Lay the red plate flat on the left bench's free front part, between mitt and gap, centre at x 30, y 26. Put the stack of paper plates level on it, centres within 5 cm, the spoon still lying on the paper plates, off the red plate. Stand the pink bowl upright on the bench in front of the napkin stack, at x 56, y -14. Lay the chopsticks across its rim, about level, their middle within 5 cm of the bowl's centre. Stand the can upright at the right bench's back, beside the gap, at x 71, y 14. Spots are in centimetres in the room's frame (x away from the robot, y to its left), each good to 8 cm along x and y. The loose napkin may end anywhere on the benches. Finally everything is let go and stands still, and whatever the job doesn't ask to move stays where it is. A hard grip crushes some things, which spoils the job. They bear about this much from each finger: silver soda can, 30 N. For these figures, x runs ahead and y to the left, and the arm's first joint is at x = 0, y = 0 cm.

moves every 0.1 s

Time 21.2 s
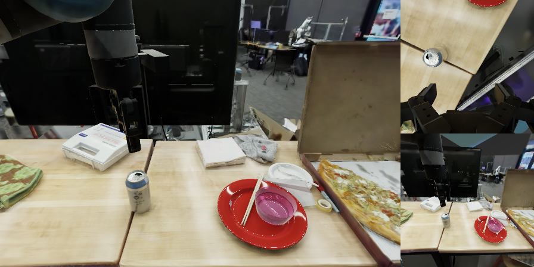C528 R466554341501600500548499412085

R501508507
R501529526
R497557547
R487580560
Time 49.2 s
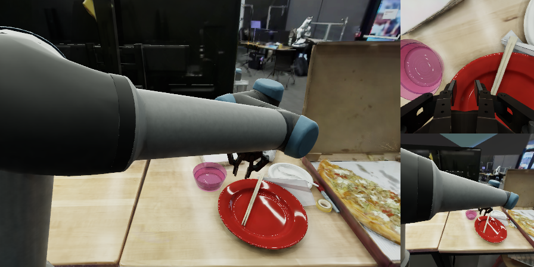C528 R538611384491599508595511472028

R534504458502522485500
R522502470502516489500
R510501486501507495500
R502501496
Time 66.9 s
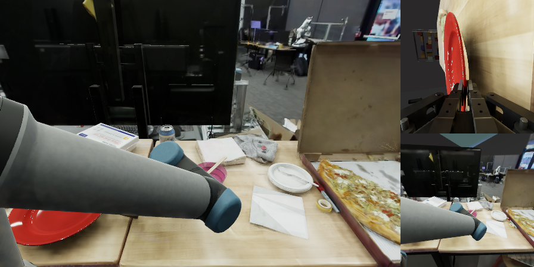C528 R433618357406535504535594499005

R499515500500500484495
R499516500499500484494
R500510500499500490516
R500504500500500496515
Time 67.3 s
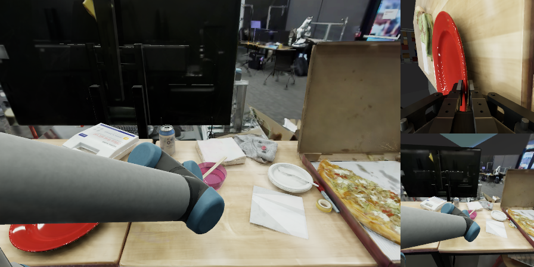C528 R433623357413550504550587498013

R500500500500500500514
hold
hold
hold
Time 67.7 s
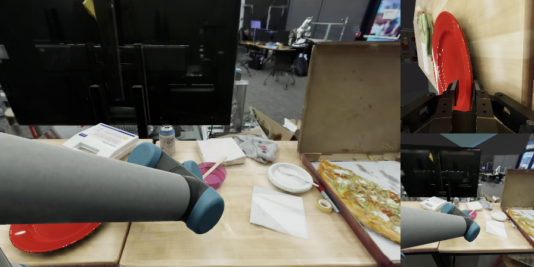C528 R433623357413550504550587498022

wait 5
R506498500
R512497500
R516495499
R516495499
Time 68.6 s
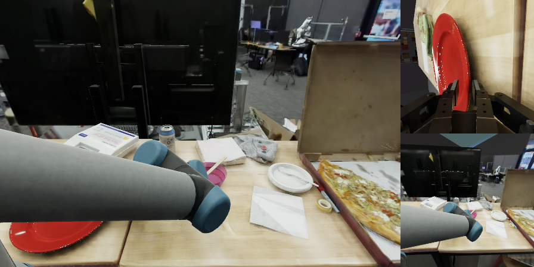C528 R437622357413550504550587498022

R512496500
R513479500500500492500
R516461500500500484500
R524453504499500478513
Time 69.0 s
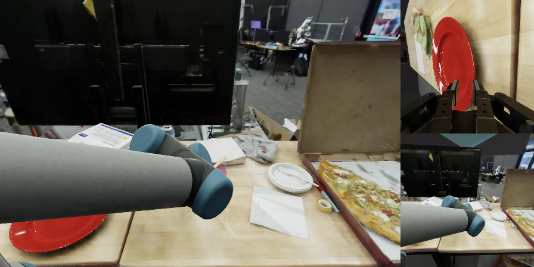C528 R442613357420560504560580497022

R527460508499500478513
R529465511499500477512
R529465511499499477500
R518478507499499485500
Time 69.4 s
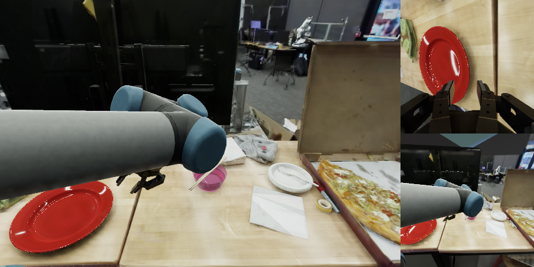C528 R451601360438579503578562496035

R507490503500500494500
hold
hold
hold
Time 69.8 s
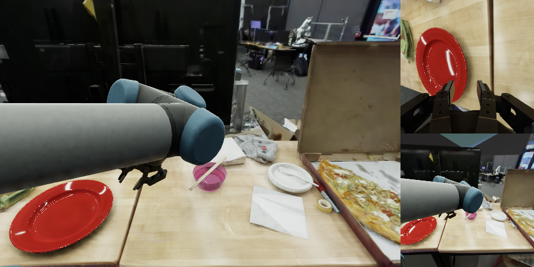C528 R453599361442582502582558496035

hold
R507501503500499498500
R527505512500498493500
R557511524501496485500
R587515536501495478500
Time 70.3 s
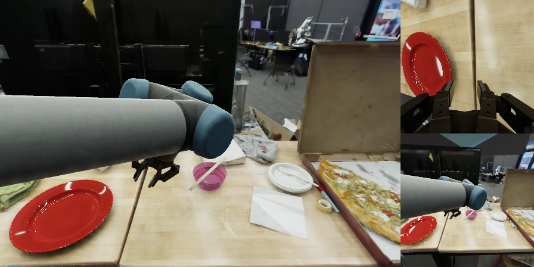C528 R467601366453588501588547499035

R611519545501495472500
R629520553500496468500
R638520556500497466500
R640517556500499465500
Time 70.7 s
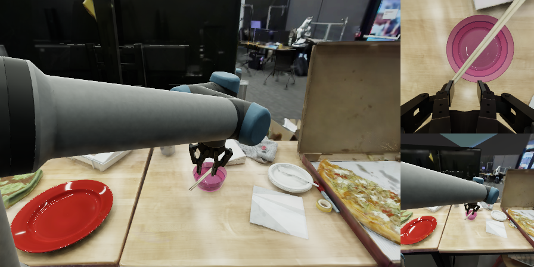C528 R514608386492600501600508504035

R634515551500501466500
R621512545500503469500
R602509536500504474500
R576507526500504480500
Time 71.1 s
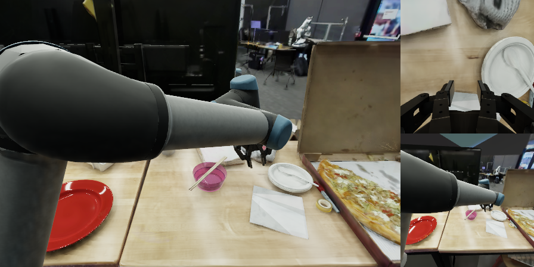C528 R556611402530595501595470501035

R547505514500503487500
R520504506500501494500
R505502501
R501502500
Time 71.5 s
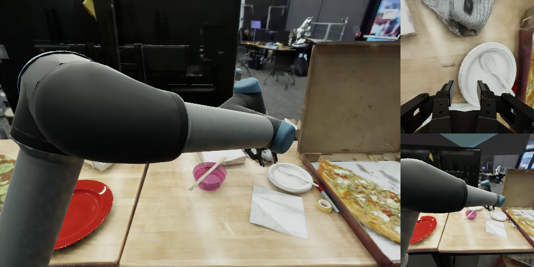C528 R564612404538592500592462499035

R501502500
R500502500
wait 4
R501506498
R501512496
R501516495
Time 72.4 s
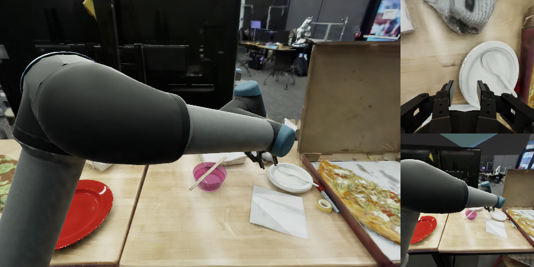C528 R564614403538593500593462500035

R501517496
R501514497
R503514498
R504514499
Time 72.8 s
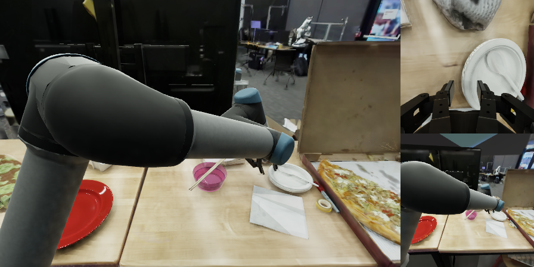C528 R565619402538593500593462500035

R504512499
R503509500
R503508500
R502508500
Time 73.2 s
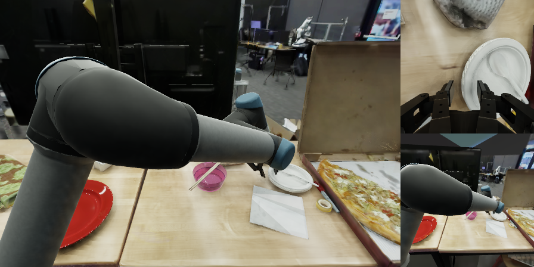C528 R566623402538593500593462500035

R502506499
R501504500
R501503500
R501502500500500501465
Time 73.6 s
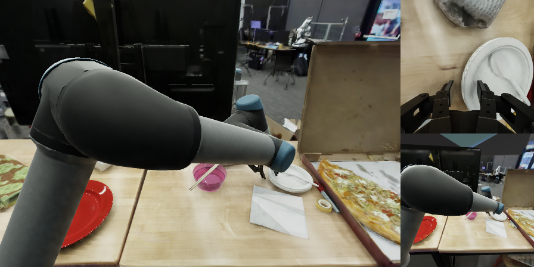C528 R567624402538593500593462500034

R500501500500500500465
R500501500500500500468
R500500500500500500481
R500500500500500501481
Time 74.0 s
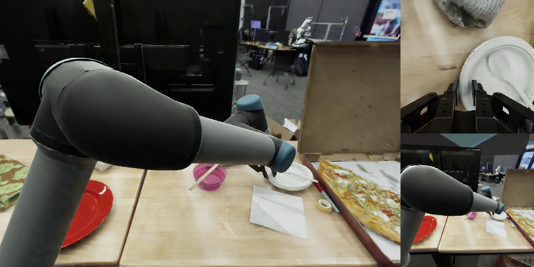C528 R567624402538593500593462500019

R500500500500500500481
hold
hold
hold
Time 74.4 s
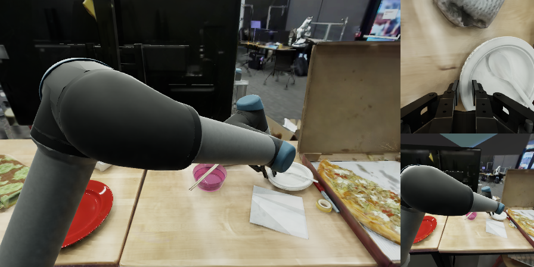C528 R567624402538593500593462500019

hold
R499492500500500502490
R499484500500500504490
R499467500500500504490
R500454500500500503490
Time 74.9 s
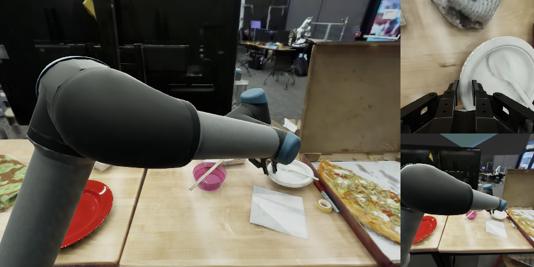C528 R566618402533594499594467500019

R501444500
R501443500501500501490
R501443500501500501490
R501443500
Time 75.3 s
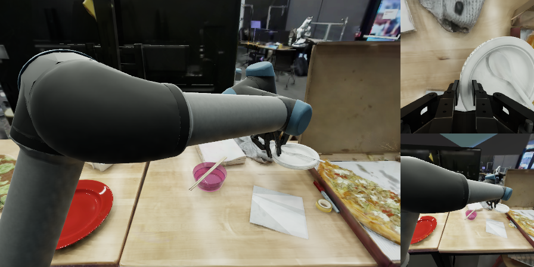C528 R566599402531595499595469500019

R501462500
R500481500
R500495500
R500495500
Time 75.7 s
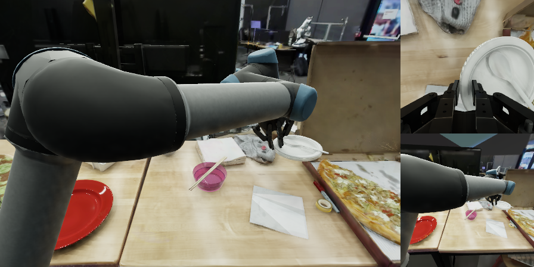C528 R566592402531595500595469500019

R501497500
R500498500
hold
hold
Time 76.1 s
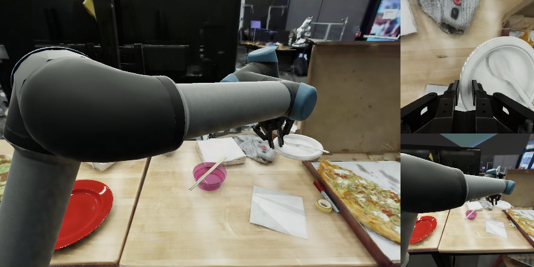C528 R566592402531595500595469500019

hold
R496500502500501501490
R485501507
R468503515501502502490
R450506521501503502490
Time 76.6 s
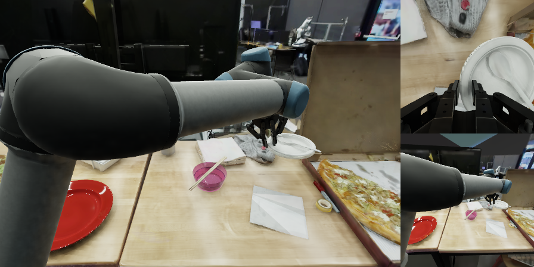C528 R559592406530595500595470498019

R433507525501505503490
R417508527501506504490
R404509526501507504490
R393511522501507504490
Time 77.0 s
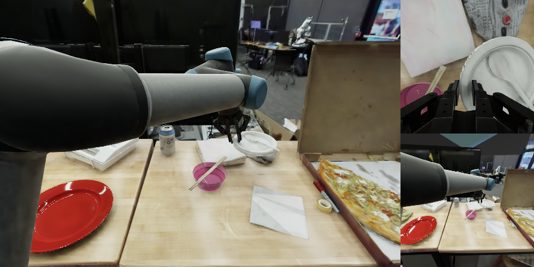C528 R529595415526597500596474490019

R384512516500508504490
R377512508499509504490
R373513499499509503490
R372513489498509502490
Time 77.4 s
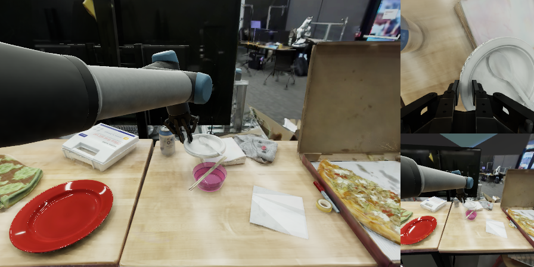C528 R490599419521598497596478480019

R374514478498510501490
R379514469497510500490
R385514459498510499490
R393513452497509499490
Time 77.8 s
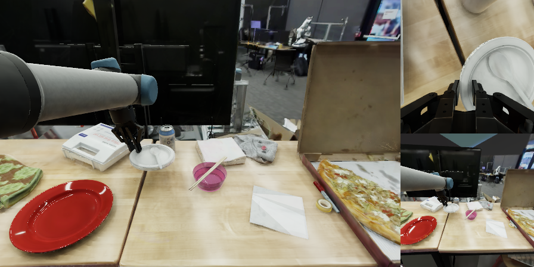C528 R439604407520598492592478467019

R403513446498509498490
R413513443497509497490
R424512442498508496490
R437511443498507496490
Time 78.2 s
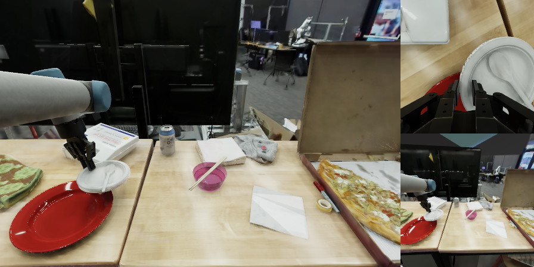C528 R408608387522597487587474458019

R448510447499506496490
R459509452499505496490
R469507460499504497490
R479506470499503497490
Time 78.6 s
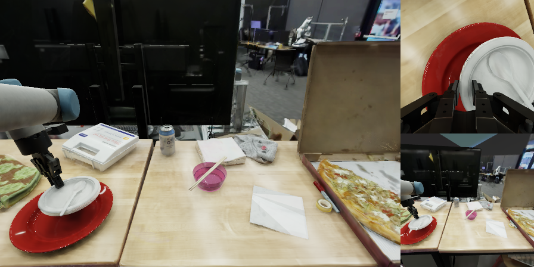C528 R393611370526596485583470453019

R488504481
R495502491
R499501496
R500501498
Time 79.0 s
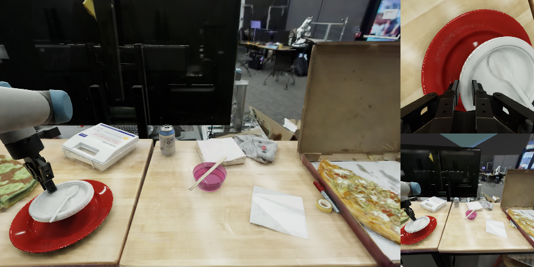C528 R391612367526595485582469452019

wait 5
R499507500501500502490
R498513501503500504490
R497516501504500506490
R497514502503500505490
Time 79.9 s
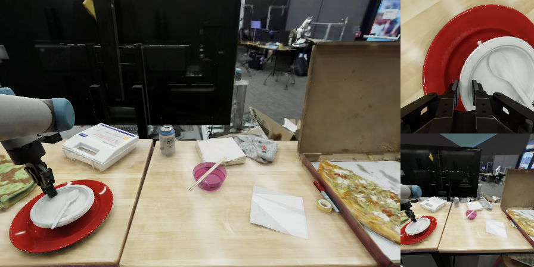C528 R390616367522597487584475451019

R499513501502500503490
R502512500
R503511499
R503509500
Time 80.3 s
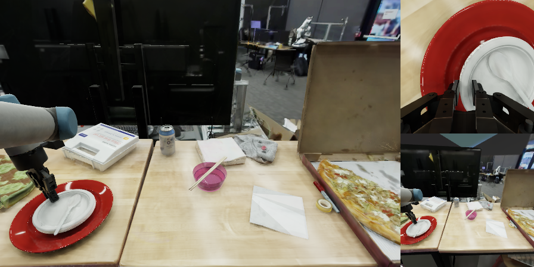C528 R391620367521597489584477451019

R502508501
R502506501
R501505501
R501503501
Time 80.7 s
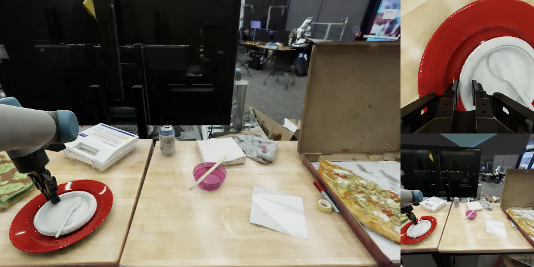C528 R391622366520597489584477451019

R501503501500500500514
R501502501499500500511
R501502501499500500511
hold
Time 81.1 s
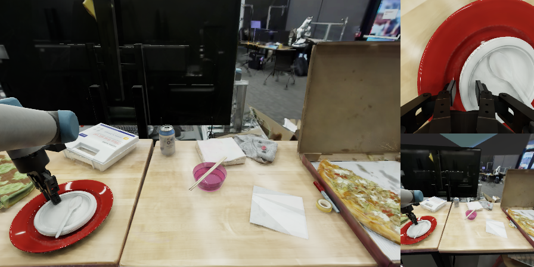C528 R391622367521597488584476451030

hold
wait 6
R496482502
R492465504
R493447504501500500540
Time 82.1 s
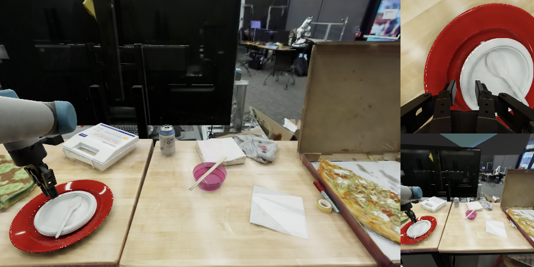C528 R390615368521597488584476451031

R497442501501500500540
R500437500501500500540
R500437499500500500540
R499459500500500500527
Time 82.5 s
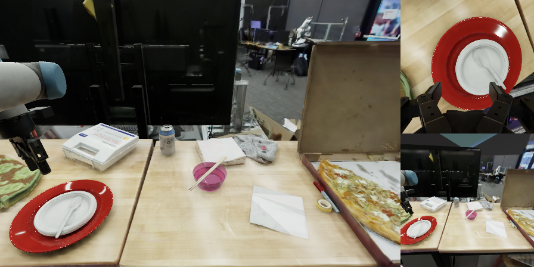C528 R389594368521597488584476451076

R500482499501500500515
hold
hold
hold
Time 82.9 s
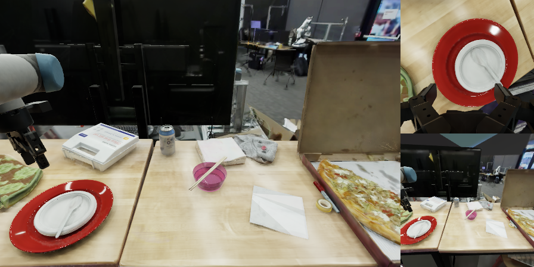C528 R389592368520597488584476451084

hold
hold
hold
hold
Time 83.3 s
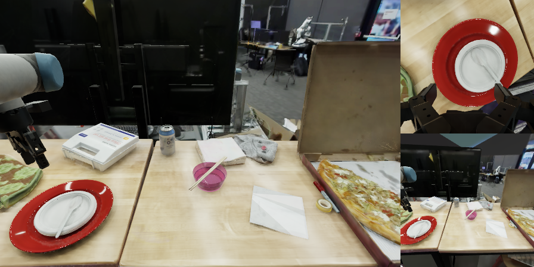C528 R389591368520597488584477451084

hold
hold
hold
hold
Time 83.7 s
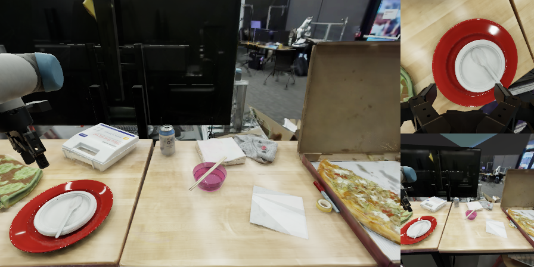C528 R389591368521597489584477451084

hold
hold
hold
hold
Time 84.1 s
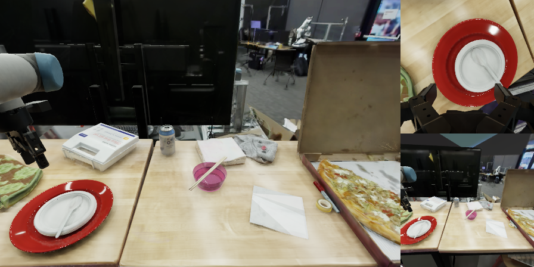C528 R389591368521597489584477451084

done
